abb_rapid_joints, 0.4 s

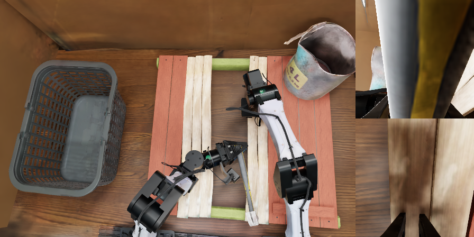R joints 15 135 118 -69 1 15, 471 -128 65, 10 0 -99, -2 -100 0, 12. L joints -33 116 37 76 35 87, 323 -83 136, 36 -93 -4, -10 0 -99, 38. Camera 156 7 1128, 26 13 -96, 4 -99 -13
T_ROB_R: MoveAbsJ [14.9,135.2,117.9,-68.6,1.2,14.7], vmax, fine, tool0;
T_ROB_R: g_MoveTo 12.2;
T_ROB_L: MoveAbsJ [-33.2,116.0,37.0,75.9,35.2,86.5], vmax, fine, tool0;
T_ROB_L: g_MoveTo 38.2;

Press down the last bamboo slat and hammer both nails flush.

T_ROB_R: MoveAbsJ [14.6,135.8,117.2,-67.5,1.4,14.4], vmax, fine, tool0;
T_ROB_R: g_MoveTo 11.9;
T_ROB_L: MoveAbsJ [-33.2,116.1,36.0,76.2,34.1,86.3], vmax, fine, tool0;
T_ROB_L: g_MoveTo 0.0;
